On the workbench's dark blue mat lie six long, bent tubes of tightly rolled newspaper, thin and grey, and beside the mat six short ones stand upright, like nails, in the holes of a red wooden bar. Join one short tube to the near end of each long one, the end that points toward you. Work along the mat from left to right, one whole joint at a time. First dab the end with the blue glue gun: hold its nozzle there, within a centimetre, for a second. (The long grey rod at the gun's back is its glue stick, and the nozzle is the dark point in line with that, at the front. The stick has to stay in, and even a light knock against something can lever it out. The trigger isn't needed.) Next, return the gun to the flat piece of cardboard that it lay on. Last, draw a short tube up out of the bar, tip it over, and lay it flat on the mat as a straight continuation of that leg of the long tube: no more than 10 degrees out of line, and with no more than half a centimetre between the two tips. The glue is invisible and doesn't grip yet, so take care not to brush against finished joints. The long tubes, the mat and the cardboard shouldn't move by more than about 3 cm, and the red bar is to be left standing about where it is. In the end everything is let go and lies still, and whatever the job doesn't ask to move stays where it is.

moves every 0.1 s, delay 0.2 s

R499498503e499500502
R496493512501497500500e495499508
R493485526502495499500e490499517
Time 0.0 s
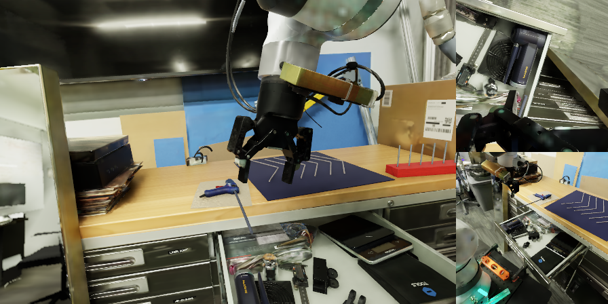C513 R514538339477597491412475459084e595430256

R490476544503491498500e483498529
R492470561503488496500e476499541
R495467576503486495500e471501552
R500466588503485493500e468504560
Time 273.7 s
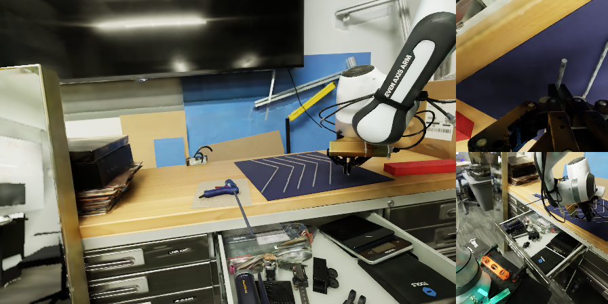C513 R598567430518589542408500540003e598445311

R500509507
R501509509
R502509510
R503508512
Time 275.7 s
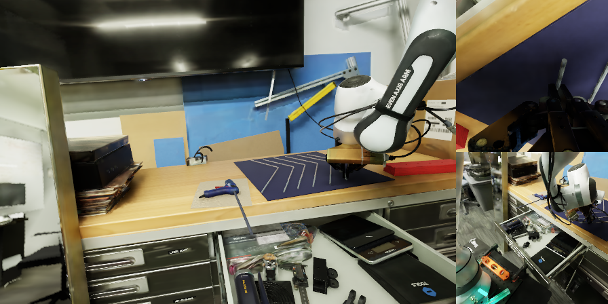C513 R598571434519588543409500541004e598449316

R500500499500500500492
R500500500500500500489
R500500500500500500491
hold
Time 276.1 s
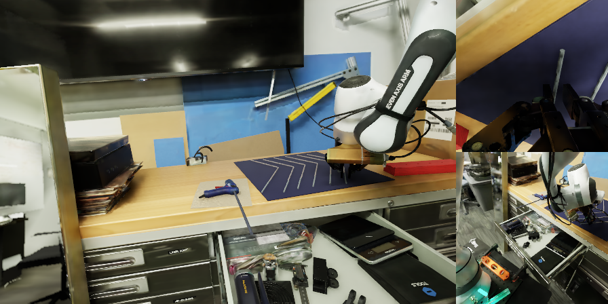C513 R598571434519588543409500541010e598449316

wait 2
R500500500
R500500499
hold
R500500500
R500499500500500500514
R500498500
R500491500
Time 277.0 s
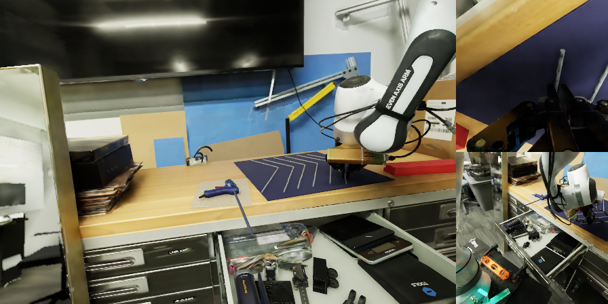C513 R598571434519588543409500541007e598449316

R500484500500500500492
R500470499500500500531
R500459497500500500533
R501454495499500500537
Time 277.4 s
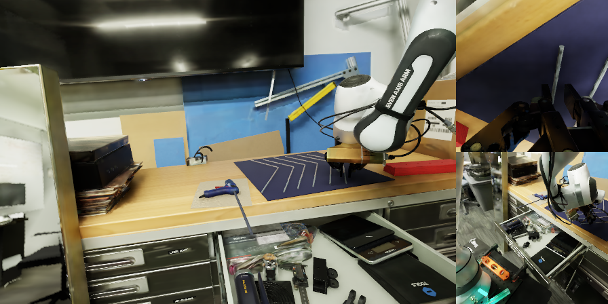C513 R598570435519588544409500541015e598448315

R503454491498500499528
R503468488497499499519
R503482485496499499510
R502494484495499499500
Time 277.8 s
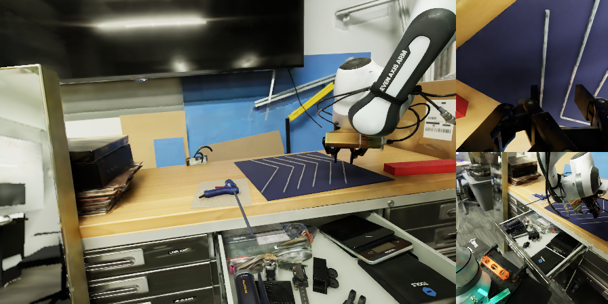C513 R598558438519587546409498541045e598445311

R502499484495499499500
R502500486496499500500
R502499486496499500500
R502498488497499499500
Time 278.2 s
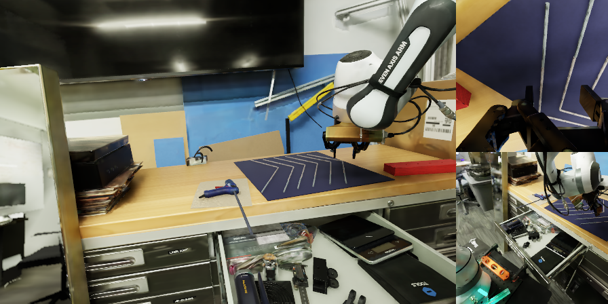C513 R598555437519587546409498541051e598443309

R501497492
R500497495
R499498498
hold
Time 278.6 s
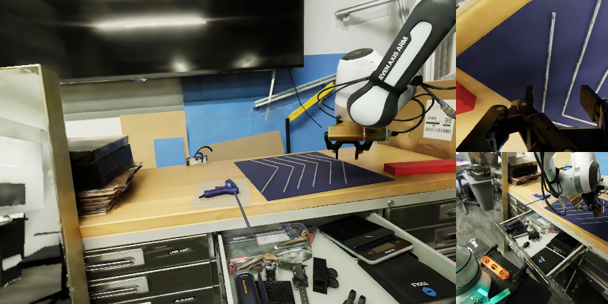C513 R598555434519588544409500540051e598442307

hold
R501501502
R500501502
R500501502
R500501502
R500501502
R500501502
R500501502
R500501502
R500501502
R500501502
R500501502
R500501502
R500501502
R500501502
R500500503
R500500503
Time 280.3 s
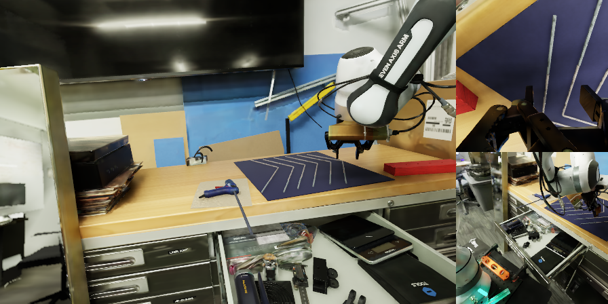C513 R598555433520588543409501540051e598442306

R500500503
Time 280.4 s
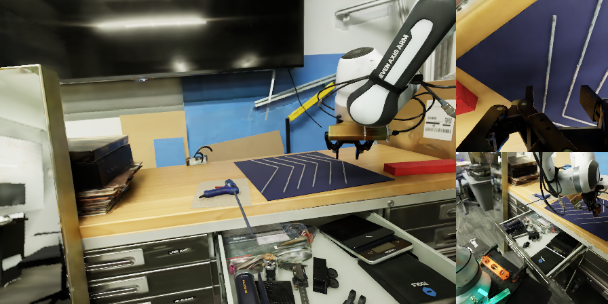C513 R598555433519588543409500540051e598442306

done
